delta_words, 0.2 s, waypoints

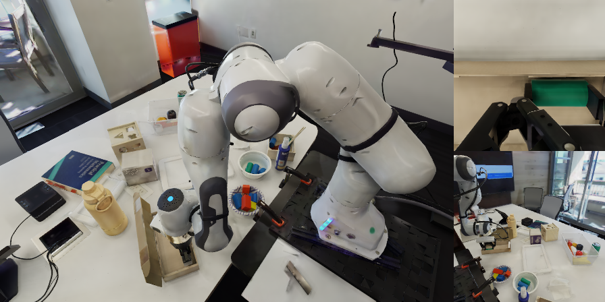R -147 878 345, 0 100 -1, 35 -1 -94, 59. Camera 904, 0 72 70, 100 0 0

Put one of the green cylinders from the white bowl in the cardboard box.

R up 1 tipaway 0 close 35
